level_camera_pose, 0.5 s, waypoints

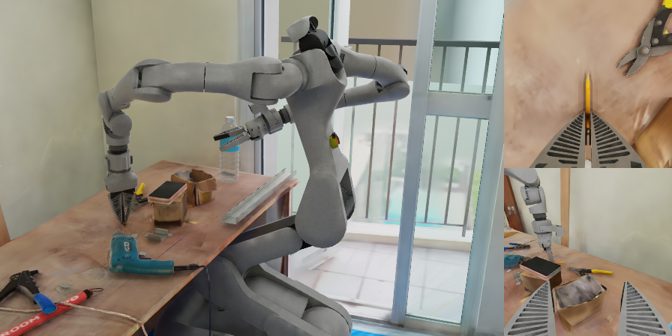R -117 653 2052, -92 34 -21, -22 0 97, 119. L -422 823 1771, -3 100 4, 84 0 55, 5. Base. Camera 845, 0 34 94, 100 0 0
R471663763408534479478500597119 L395706693497600504584500555005 B500500500

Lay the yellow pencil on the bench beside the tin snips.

R471663763408534479477500597120 L395706693497600504584500555001
